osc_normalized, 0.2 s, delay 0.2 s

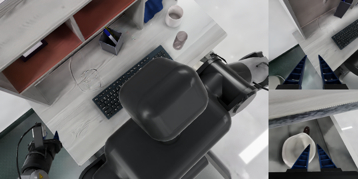R 78 -489 -100, 62 -16 -77, -24 -97 0, 22. L 284 320 199, 51 -36 -79, -57 -82 0, 38. Camera 48 69 1246, 14 -12 -98, -66 -75 0

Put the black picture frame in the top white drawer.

[0.000, 0.000, 0.000, 0.000, 0.000, 0.000, 0.52, 0.000, 0.000, 0.000, 0.000, 0.000, 0.000, 0.24]
